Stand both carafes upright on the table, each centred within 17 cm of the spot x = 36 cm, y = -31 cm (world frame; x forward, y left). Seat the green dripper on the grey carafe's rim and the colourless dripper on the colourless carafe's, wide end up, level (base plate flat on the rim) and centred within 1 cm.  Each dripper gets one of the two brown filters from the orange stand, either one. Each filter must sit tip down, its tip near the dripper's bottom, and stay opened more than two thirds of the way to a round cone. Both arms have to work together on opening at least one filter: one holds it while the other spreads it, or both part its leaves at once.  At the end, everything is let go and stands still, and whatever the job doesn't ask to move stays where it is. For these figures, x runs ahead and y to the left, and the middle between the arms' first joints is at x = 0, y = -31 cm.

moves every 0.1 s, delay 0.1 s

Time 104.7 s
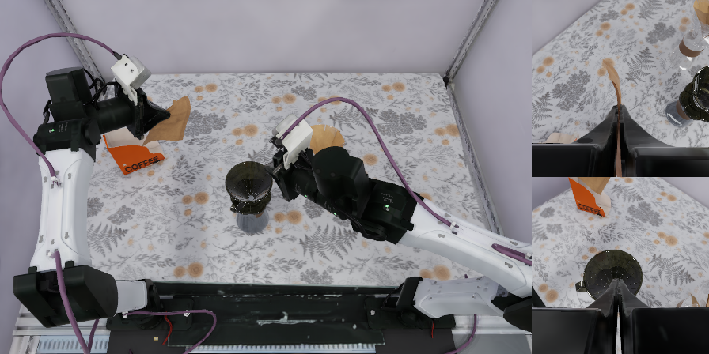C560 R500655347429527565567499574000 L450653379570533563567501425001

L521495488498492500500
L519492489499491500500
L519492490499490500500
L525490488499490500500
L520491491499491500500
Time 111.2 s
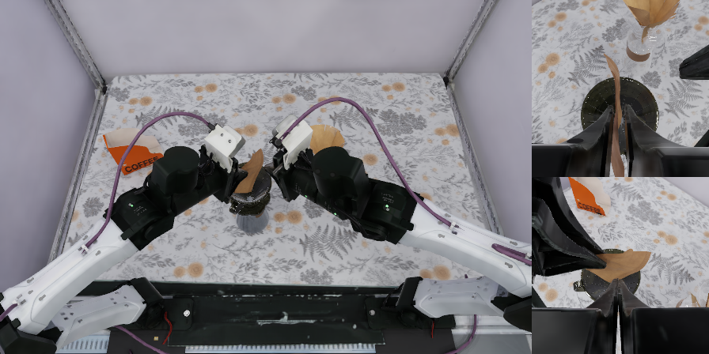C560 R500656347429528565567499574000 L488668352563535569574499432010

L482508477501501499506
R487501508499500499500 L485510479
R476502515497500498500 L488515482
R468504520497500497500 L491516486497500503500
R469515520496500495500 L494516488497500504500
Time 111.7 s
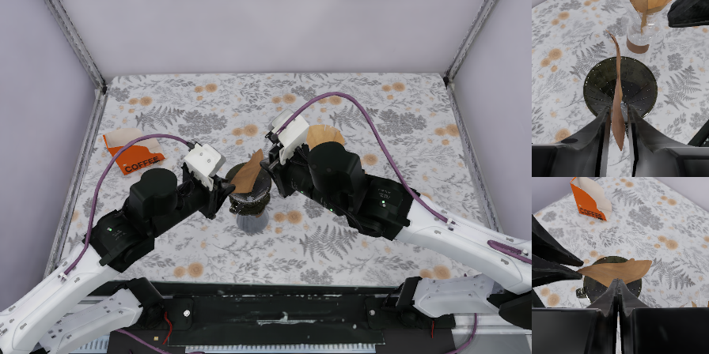C560 R496653349429527565567499574000 L482669345564530570574499433016

R476521516495500495500 L496513489497500503500
R482517513496501496500 L496511491498500503500
R485513512497501497500 L496510493498500502500
R488512511497501498500 L497509494498500502500
R493515508497501498500 L498509495497500502500
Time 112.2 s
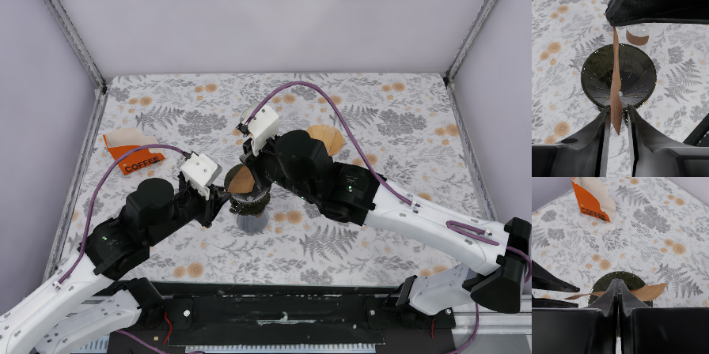C560 R487656353429531563566498575000 L480672342564531570574500433016

R496517506497501498500 L499508495497500502500
R498518506498501498500 L500508495497501503500
R498519506498501498500 L500508495498501503500
R498521506498501498500 L500507496498501502500
R498523506498502498500 L500507496
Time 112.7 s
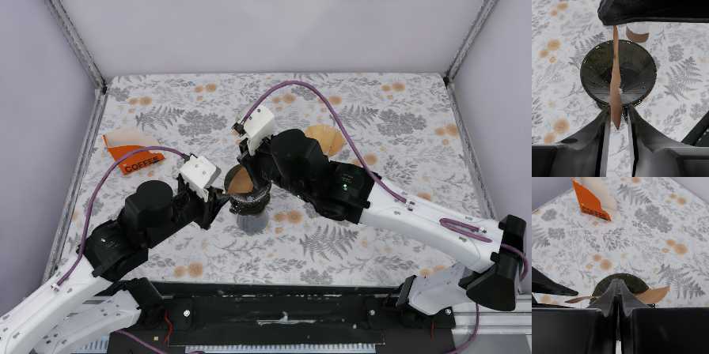C560 R486657353429532563566499575000 L480672341564531570574500433016

R499522506498502498500 L500506497
R499519506498502498500 L500506497498501502500
R498517505 L501505497
R498516505 L501504498
R498516505 L501502499
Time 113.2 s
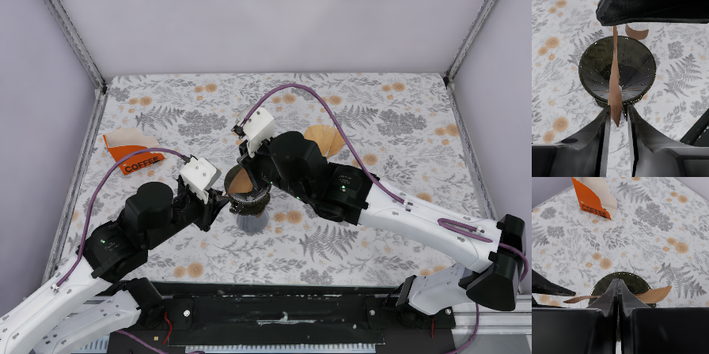C560 R486659353429532563566499575000 L479673340564533569574500432016

R499515505
R499512504
R500505503
hold
R500498500
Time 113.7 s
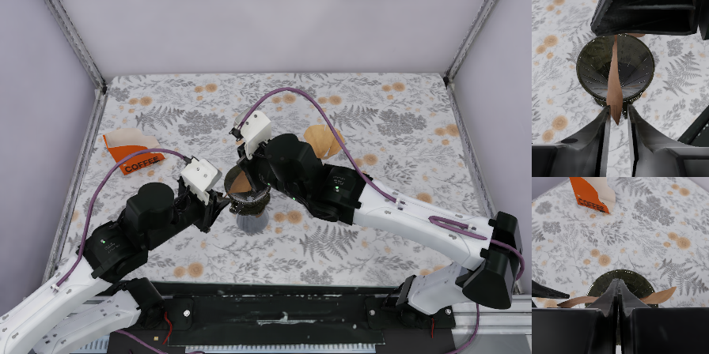C560 R485663355430535563567499575000 L479674340564533569573500432016

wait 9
R501501500
R501503500
R501505500
R501507500
R501506500
R501505500
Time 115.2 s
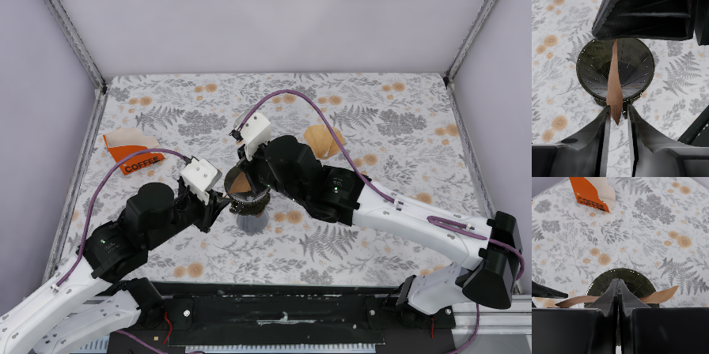C560 R485665355430535563567499575000 L479674340564533569573500432016

R501506500
R502507499
R503509499
R503511499
R504513498
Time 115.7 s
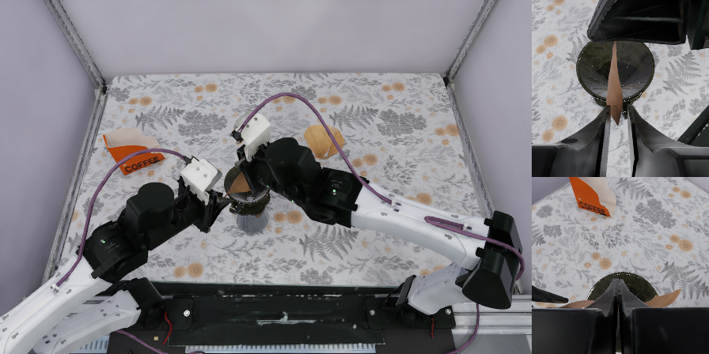C560 R484665355430532563567500574000 L479674340564533569573500432016

R505515498
R500500500500500500500
hold
hold
hold
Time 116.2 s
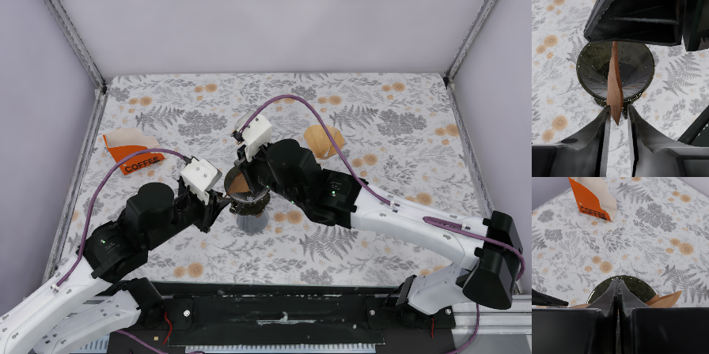C560 R484665355429530564567500574000 L479674340564533569573500432016

hold
hold
R501503499 L502501499
R502506499 L504502499
R501507499 L506502497
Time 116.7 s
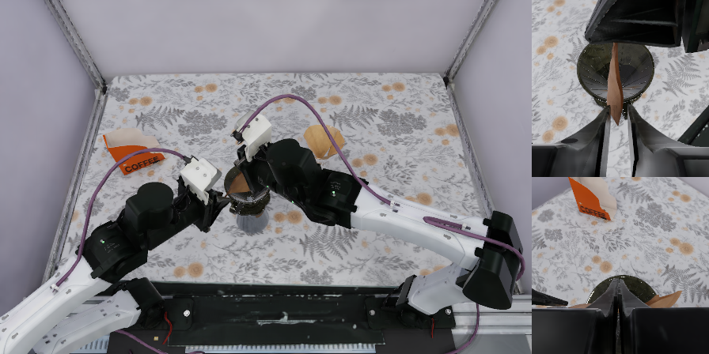C560 R484665355429530564567500574000 L480673340564533569573500432016

R501507499 L507502496
R500507500501500500500 L507502496
R499507501501500501500 L506502497
R499508501503500502500 L505502498500498500506
R498506502504500504500 L504502498500498500506
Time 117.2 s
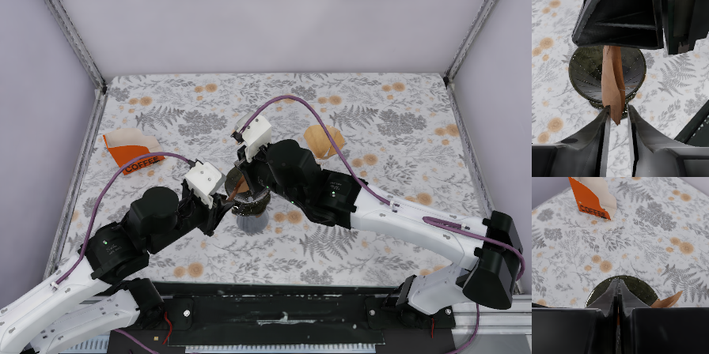C560 R484665356429530564567501574000 L482673338565533569573500431017

R497506503505500505500 L503502498500498500509
R498507502505500504500 L502502500500498500505
R499508502505500503500 L501502501500499500508
R500509502505500502500 L500502502500499500505
R500510502504500501500 L498502504500499500508
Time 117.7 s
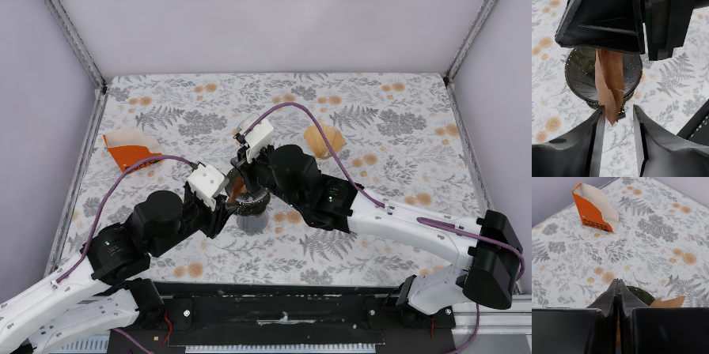C560 R482665357427520565567503574000 L483673337564532569573500432030

R501511501504500500500 L497502504499500500505
R501510501503500499500 L496502505499500500507
R501509501502500498500 L495503506
R502504500502500497500 L497503504500501501505
R502500500501500497500 L498502502
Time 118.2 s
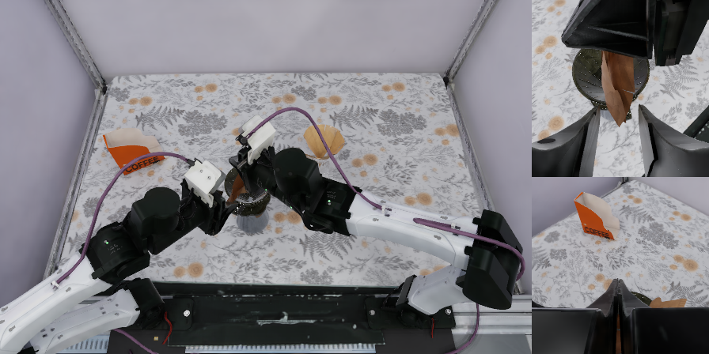C560 R481665357426516566567504574000 L481673339563532571575499434037

R502499501501500497500 L499502501
R502495500501500497500 L499502501
R502493500502500497500 L499502501
R502490500502500498500 L499502500
R502487500 L499502500
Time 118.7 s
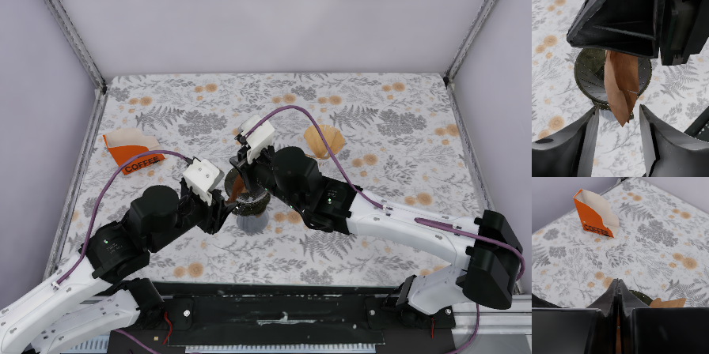C560 R481665357427519566567503574000 L481673340563533571575498434039

R502485500 L499502501
R502484500 L499503501
R502486500 L500503500
R502489500 L500502499
R502490500503500500500 L500503499
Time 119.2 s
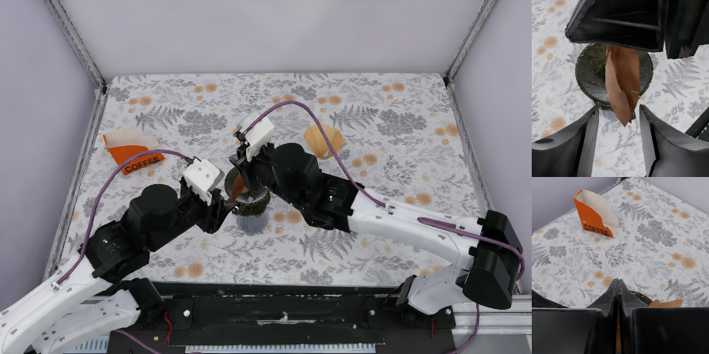C560 R482663357427520565567502574000 L481673340564533570574500433039

R502490500503500500500 L500503500
R502489500503500500500 L500503500
R501489500503500501500 L500503500
R501489500503500501500 L500502500
R501492500 L500502500
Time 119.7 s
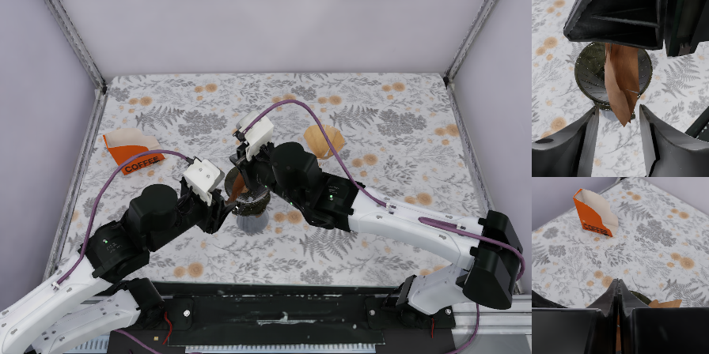C560 R482662357427520565567502574000 L481673340564533570574500432039

R501493500 L500502500
R501494500 L500502500
R501494500
R501495499 L499502500
R500497500 L499502500
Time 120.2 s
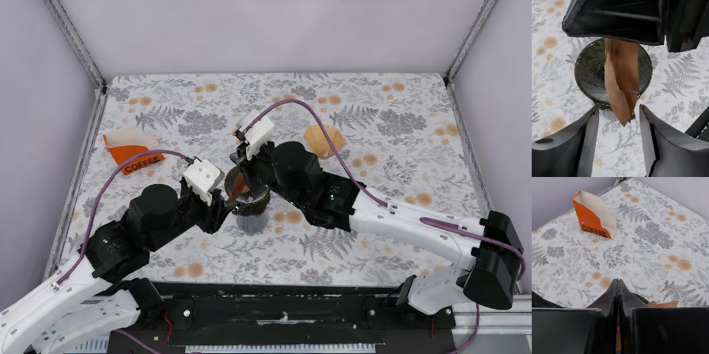C560 R482661357427519566567500574000 L481673340564533570574500432039

R500499500 L500502500
L500502500
hold
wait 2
R510493492500500500507
R520486484500500500507
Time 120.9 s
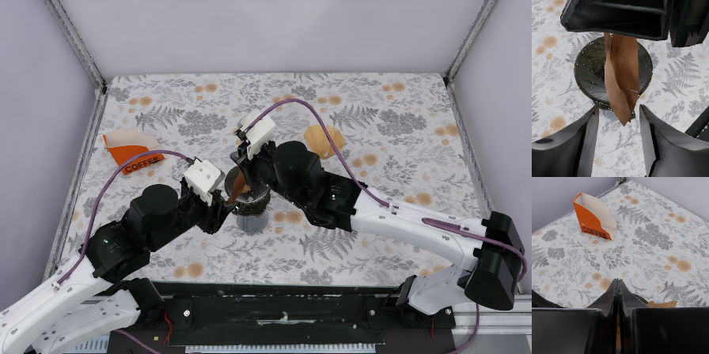C560 R482660357427518566567500574001 L481674340564533570574500432039

R530480477500500500506
R539488473499500499514 L500489499496500503500
R540505471497500496514 L499477499493500507500
R538524471495499492510 L498464498490500509500
R527532479494500491500 L497466497492500507500
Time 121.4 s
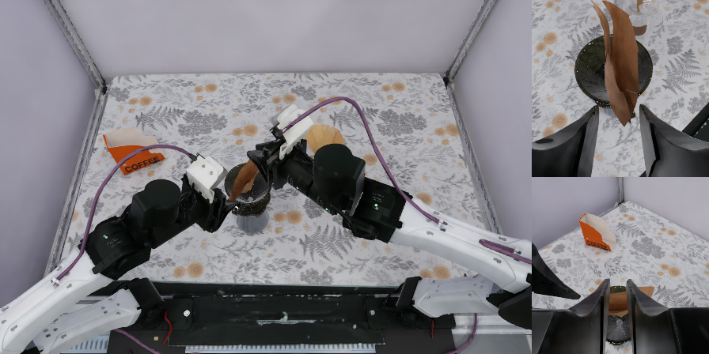C560 R495646350426508567567503574018 L481671340562538568574501432039

R527532479494500491512 L498477498490500509488
R529529478495500491512 L499489500487500512488
R535528474495500491508 L504486505485500513490
R527525480495500493500 L503491504488500510500
R527525481495500493507 L507497508486500511482
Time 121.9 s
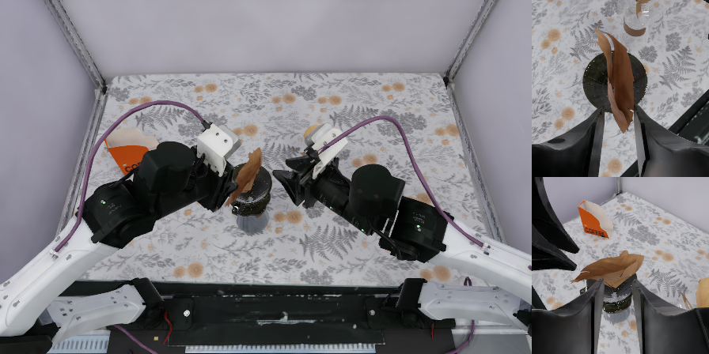C560 R510646340426508567567502574030 L485660345556553563574502433028

R526529481494500491507 L510499511484500513482
R522533483493500490508 L516502517485500512478
R518529485494500491500 L516514517487500510490
R509529493494501492500 L505531506490500508500
R501532497494501491500 L500528501494500503500
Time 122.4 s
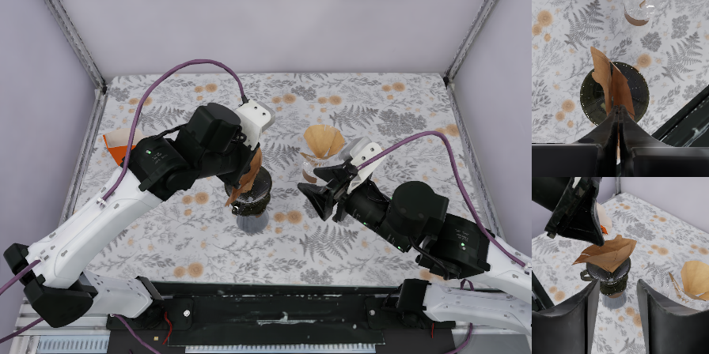C560 R519645335426508567567502574039 L492664351548569554574502432000

R496532500494500491500 L500526501497500500508
R495530500494500492500 L501526503499500499508
R495528500494500492500 L501511504501500497508
R495527500494500493500 L501502506502500495515
R496524500495500493500 L501498507503500495515
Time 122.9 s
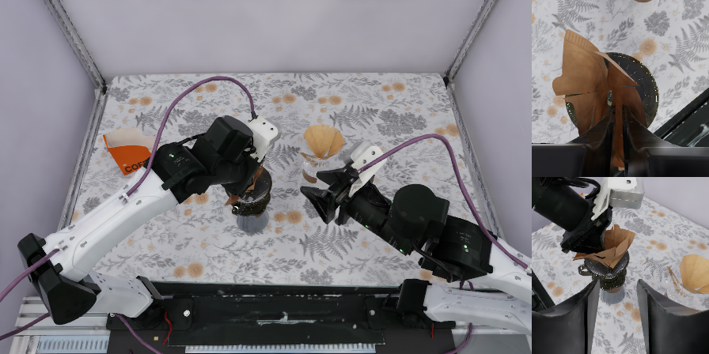C560 R520648335427512567568501574039 L492677352544575550574501432009

R497517500497500496500 L499502506502500495525
R499507499 L499505505502500497516
L499502504502501497511
R500496500 L499499503502501497515
R500496501 L499498503502501497514
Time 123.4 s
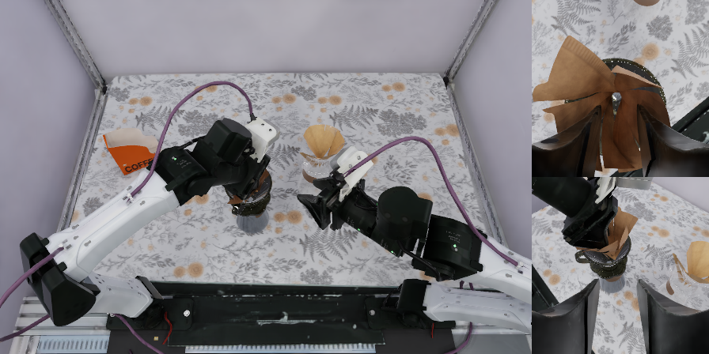C560 R519654334427518566567500574039 L492681354545574551574500433036

R500496501 L498499503502501498511
R500496501 L497500502502501498510
R500496501 L497501502502501498509
R500496501 L497499502502501498510
R500496501 L498497502502502498500
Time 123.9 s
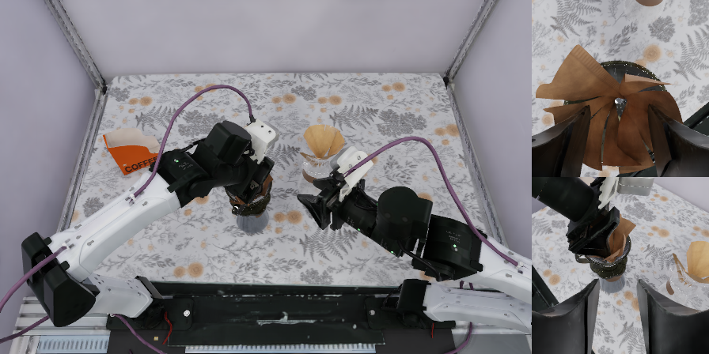C560 R519654334427518566567500574039 L492684354545573551575500434057

R500496501 L498494501502502498500
R500496500 L498494501
R500496500 L498494500
R500497500 L497494500
R500497500 L498494499
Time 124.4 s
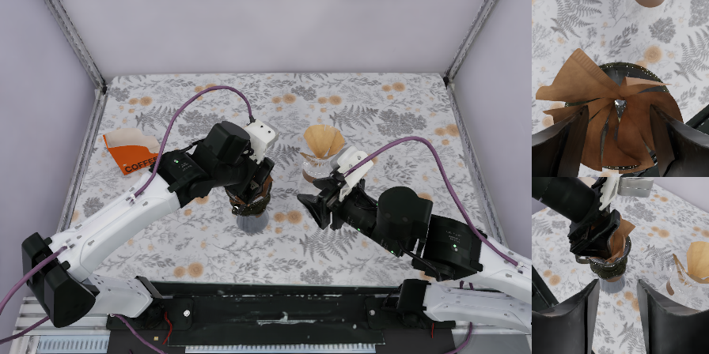C560 R519654334427518566567500574039 L492684355546573551574500433060

R500498500 L499496499
hold
hold
hold
hold
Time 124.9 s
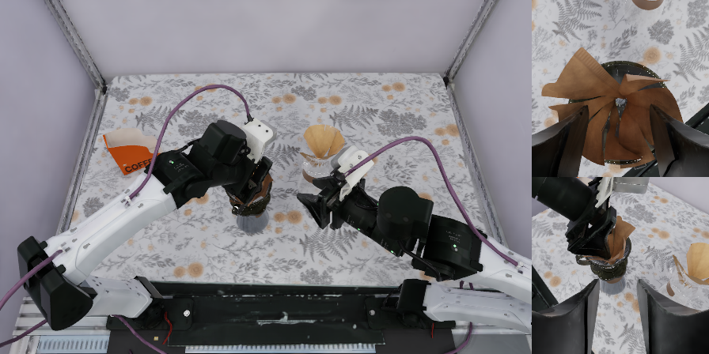C560 R519653334427517566567500574039 L491682355547571552574500432060

R501499500500500500515 L497486498
R501499500500500500515 L495472496
R500499500500500500511 L494464494
R500500499500499500515 L491456491
R500500499500499500514 L485460485
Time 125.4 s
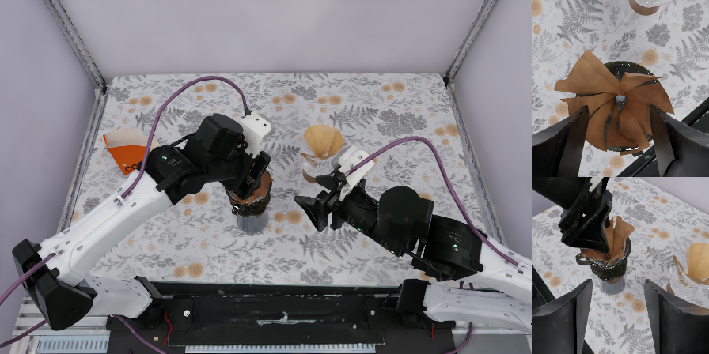C560 R519653334427517566567500574058 L491673354549569553574500432060

R500500500499500500510 L482466481497499503500
R499500499499499499511 L476470475497499503515
R499500499499499499511 L472475470497499502515
R499500499500499499508 L470480468497499502511
R499502499 L475483473
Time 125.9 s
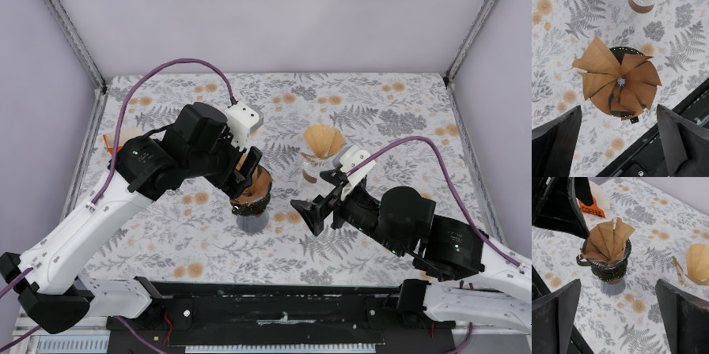C560 R519652334427516566567501574078 L484662347548570552573500432074

R499504500499500498506 L480485478498499501510
R499504500499500498506 L484489482498499502510
R500504500499500499505 L486492483498499502507
L487491485
L488491487
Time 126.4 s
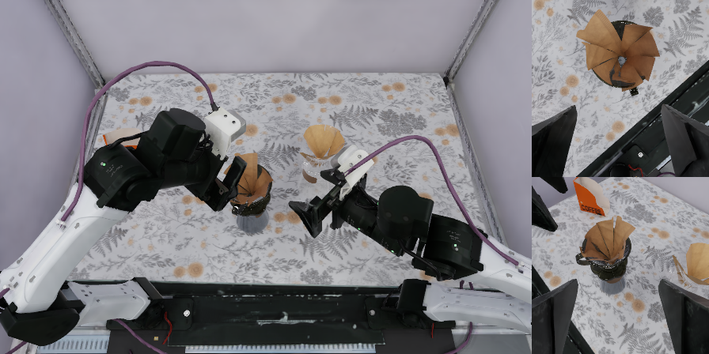C560 R519653334427517566567500574084 L479659342547571552573500432084

L490490489
L491491490
L492491491
L492491491
L494492492
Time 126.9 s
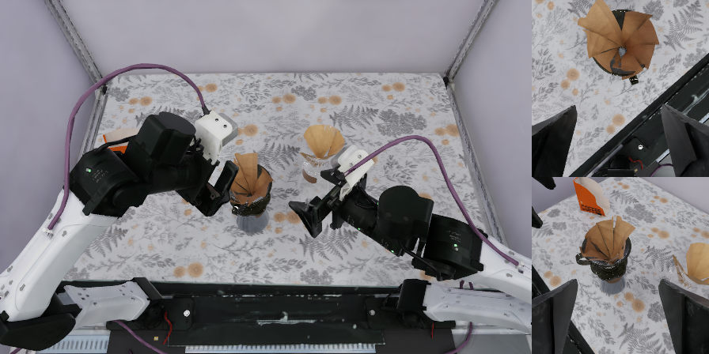C560 R519653334427517566567500574084 L476657339547572552573500432084

L496493494
L497495495
L498495497
L499495497
L499495497
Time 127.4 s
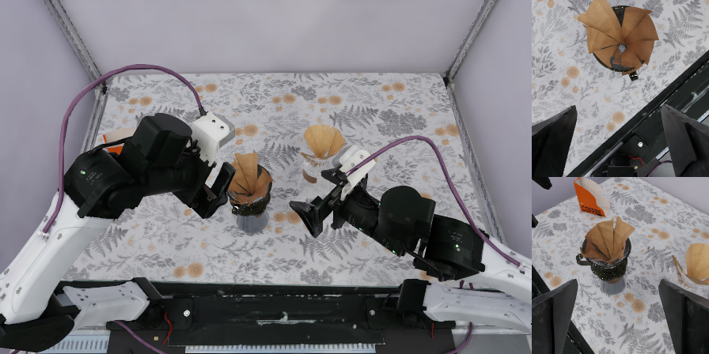C560 R519652334427517566567500574084 L475656338547572551573500432084

L499496498
L499498499
hold
hold
hold
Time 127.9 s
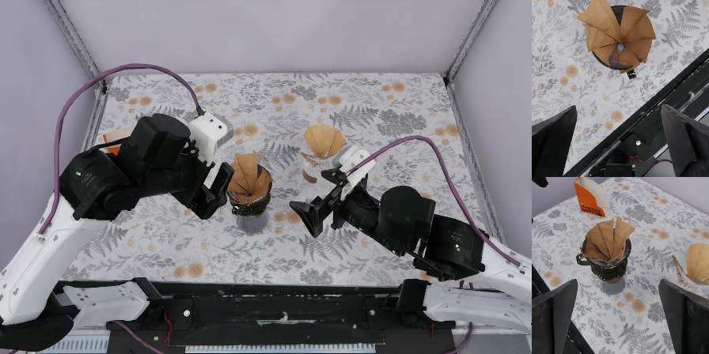C560 R519652334427517566567500574084 L474655337547571552574500433084

hold
hold
hold
hold
hold
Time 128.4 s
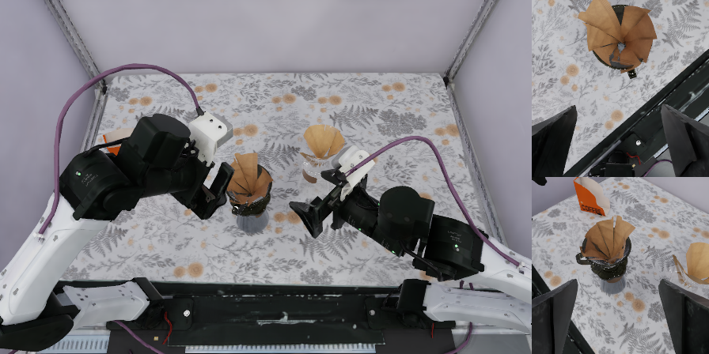C560 R519653334427517566567500574084 L474655337547572552574500433084

hold
hold
hold
hold
hold
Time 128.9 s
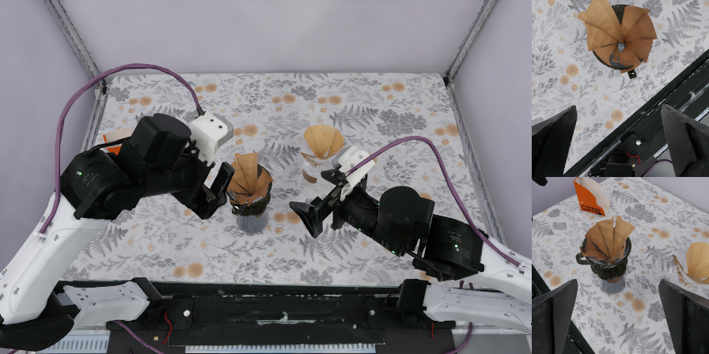C560 R519653334427517566567500574084 L474655337547572552574500433084

hold
hold
hold
hold
hold
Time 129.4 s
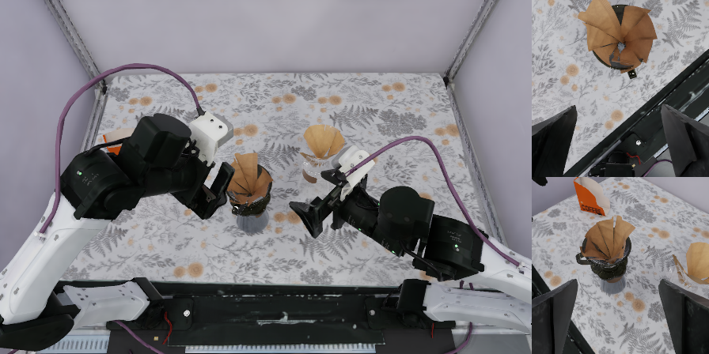C560 R519653334427517566567500574084 L474655337547572552574500433084

done
